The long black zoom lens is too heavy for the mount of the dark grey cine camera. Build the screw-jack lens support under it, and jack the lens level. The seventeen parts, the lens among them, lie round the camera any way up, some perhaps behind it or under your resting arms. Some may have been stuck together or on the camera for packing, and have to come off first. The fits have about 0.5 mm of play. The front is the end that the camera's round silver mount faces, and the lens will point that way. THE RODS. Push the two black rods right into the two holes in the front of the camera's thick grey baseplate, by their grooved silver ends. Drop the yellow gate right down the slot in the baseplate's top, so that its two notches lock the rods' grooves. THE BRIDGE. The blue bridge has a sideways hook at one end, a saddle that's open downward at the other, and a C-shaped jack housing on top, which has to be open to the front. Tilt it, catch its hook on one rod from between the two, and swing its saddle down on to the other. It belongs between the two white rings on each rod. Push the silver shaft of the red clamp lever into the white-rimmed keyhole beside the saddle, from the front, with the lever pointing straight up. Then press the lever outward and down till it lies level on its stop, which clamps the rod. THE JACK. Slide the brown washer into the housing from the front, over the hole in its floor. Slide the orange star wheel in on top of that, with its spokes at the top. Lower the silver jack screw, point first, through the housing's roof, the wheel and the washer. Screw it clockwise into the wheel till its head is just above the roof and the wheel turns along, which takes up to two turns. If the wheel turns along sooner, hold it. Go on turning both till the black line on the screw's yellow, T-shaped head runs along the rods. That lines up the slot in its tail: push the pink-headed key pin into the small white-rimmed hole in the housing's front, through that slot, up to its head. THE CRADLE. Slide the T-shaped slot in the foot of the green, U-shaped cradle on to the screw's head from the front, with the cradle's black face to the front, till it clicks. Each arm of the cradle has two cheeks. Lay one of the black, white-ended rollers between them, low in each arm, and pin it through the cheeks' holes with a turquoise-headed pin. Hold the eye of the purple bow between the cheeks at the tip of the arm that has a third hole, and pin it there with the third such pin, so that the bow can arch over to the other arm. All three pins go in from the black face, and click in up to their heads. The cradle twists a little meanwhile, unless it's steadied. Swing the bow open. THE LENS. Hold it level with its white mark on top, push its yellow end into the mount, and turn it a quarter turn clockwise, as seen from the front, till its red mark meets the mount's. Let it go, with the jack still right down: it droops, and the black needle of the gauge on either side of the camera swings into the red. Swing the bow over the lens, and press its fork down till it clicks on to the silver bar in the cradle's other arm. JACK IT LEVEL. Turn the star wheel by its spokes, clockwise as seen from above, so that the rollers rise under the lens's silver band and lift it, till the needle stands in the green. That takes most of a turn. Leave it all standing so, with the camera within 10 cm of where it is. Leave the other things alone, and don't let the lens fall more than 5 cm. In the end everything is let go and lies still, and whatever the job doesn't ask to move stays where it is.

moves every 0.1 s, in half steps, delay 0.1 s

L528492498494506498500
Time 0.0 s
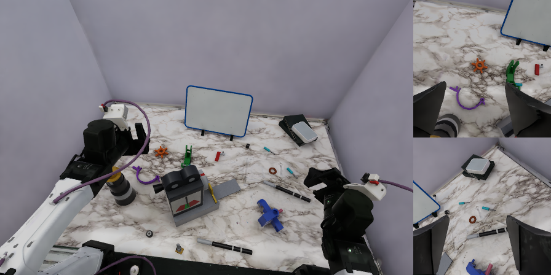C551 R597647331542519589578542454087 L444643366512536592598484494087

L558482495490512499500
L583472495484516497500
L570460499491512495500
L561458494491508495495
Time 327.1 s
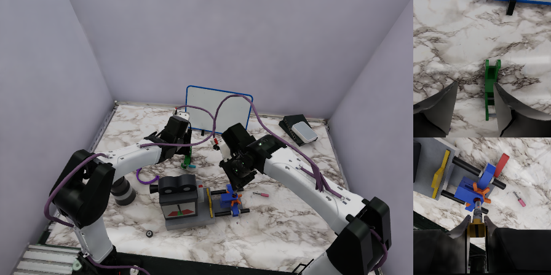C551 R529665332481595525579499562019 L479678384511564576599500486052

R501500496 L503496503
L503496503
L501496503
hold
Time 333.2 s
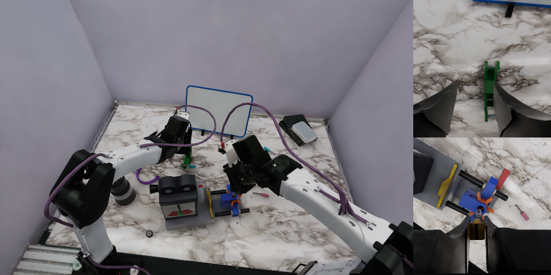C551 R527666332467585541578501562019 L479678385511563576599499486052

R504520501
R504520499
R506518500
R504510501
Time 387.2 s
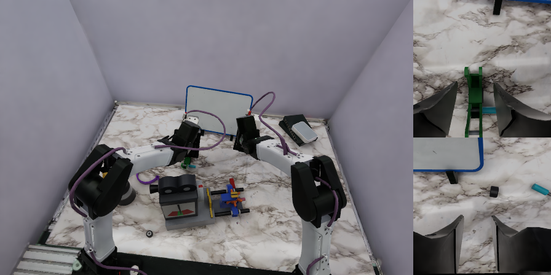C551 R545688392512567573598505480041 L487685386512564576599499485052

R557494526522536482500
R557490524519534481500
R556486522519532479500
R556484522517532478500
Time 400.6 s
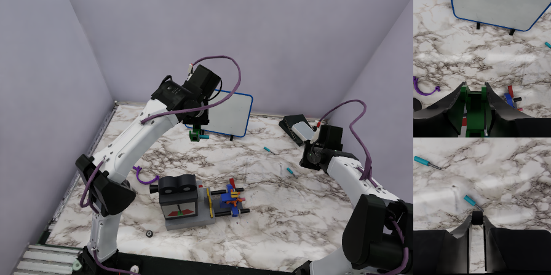C551 R601677364515577562597499477015 L498630376508570571600493496026

R489504495 L543468442504484489490
R495500496 L548480440505484489490
L551484438506482487490
L534482458505486489490
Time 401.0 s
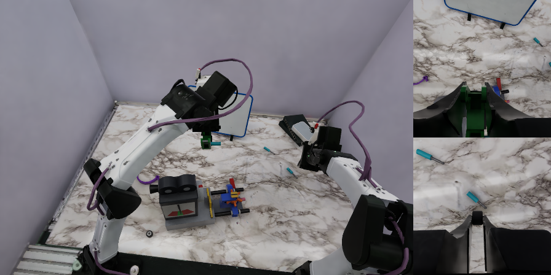C551 R599678363513578562598500479015 L507629366508569572599489500026

L532480458508484488490
L534480458510484488490
L542478446511482487490
L535478454510488488490
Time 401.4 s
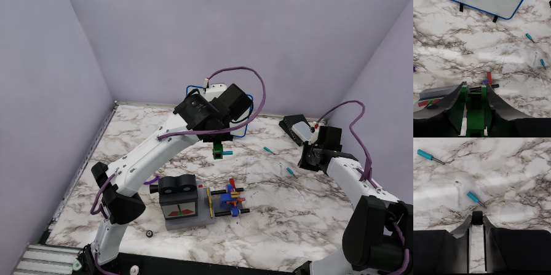C551 R599678363513578562598500479015 L514630358507568573599485504026

L538484453510488488490
L533490456510486488490
L530494459511484491490
L540510454511486493490
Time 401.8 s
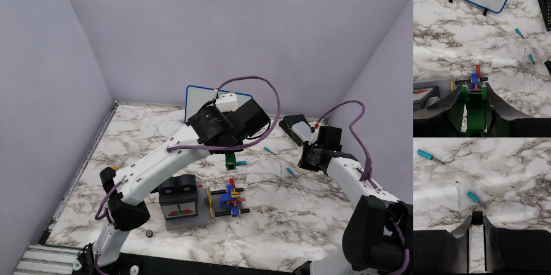C551 R599678363513578562598500479015 L522630350509566575598479506026

L543526455509486497490
L530520472509488497490
L528534484510486503490
L527544494508488507490
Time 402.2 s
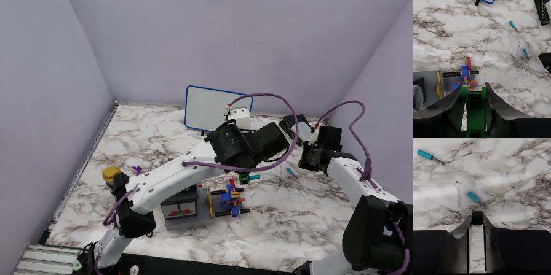C551 R599678363513578562598500479015 L530636342508565575597478508026

L527536500509488505490
L523546505508490509490
L520542508508492509490
L515538511510494509490
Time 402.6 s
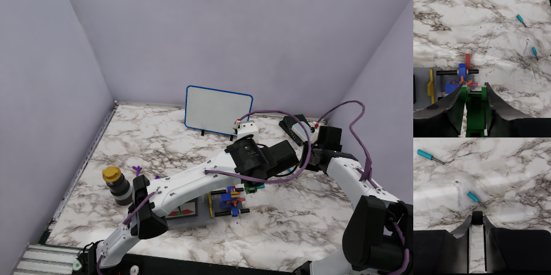C551 R599678363513578562598500479015 L535648342501566575598485512026

L514548517509494511490
L515556519509494511490
L513560519508496513490
L508546515507496511490
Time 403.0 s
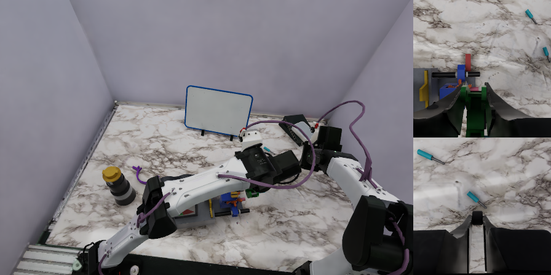C551 R599678363513578562598500479015 L538659343495566575599491514026

L504540514507496511490
L500528513508498507490
L498522512508498507490
L496522511508498507490
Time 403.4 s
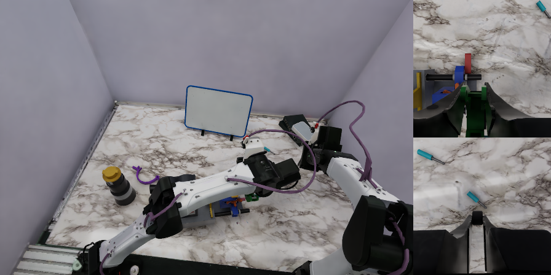C551 R599678363513578562598500479015 L538669344491566575599498514026

L500506513510498503490
L498498512510498503490
L495500511510498503490
L493502510507498504490
